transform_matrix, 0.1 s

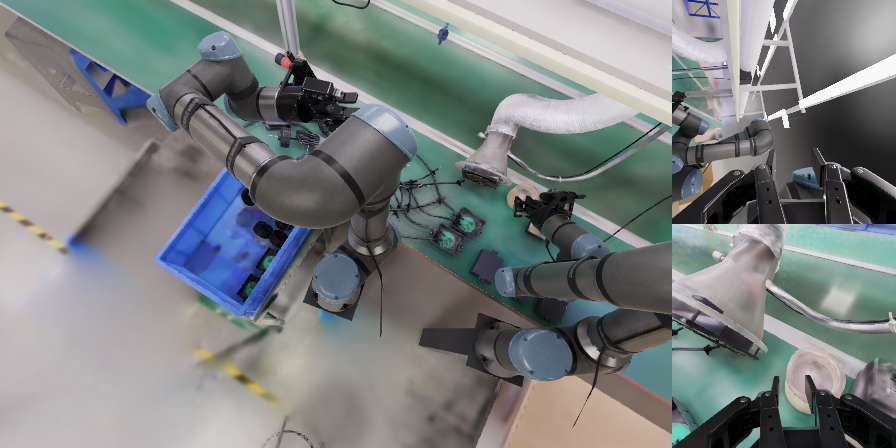R 455 -203 248, 66 29 -70, 40 -92 0, 32. L 295 326 675, 3 -93 37, -9 36 93, 44. Camera -112 215 1239, 28 11 -96, 35 -94 0
right matrix: 0.639 0.395 0.659 0.455 0.274 -0.919 0.285 -0.203 0.719 -0.002 -0.696 0.248; gripper: 0.032
left matrix: 0.996 -0.087 0.034 0.295 0.063 0.364 -0.929 0.326 0.068 0.927 0.368 0.675; gripper: 0.044

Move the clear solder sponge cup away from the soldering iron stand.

right matrix: 0.641 0.394 0.659 0.463 0.273 -0.919 0.283 -0.200 0.718 -0.001 -0.696 0.239
